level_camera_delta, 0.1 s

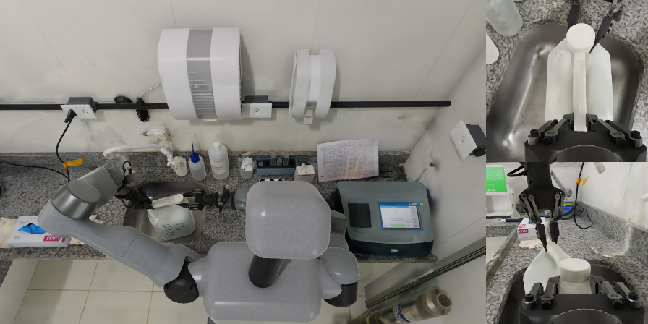R -303 1154 588, -96 27 12, 13 1 99, 43. L -419 1149 557, 30 95 9, 28 0 -96, 18. Camera 1265, -2 83 56, 100 2 0

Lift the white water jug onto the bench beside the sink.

R496470501502499505457 L499496501500500500482
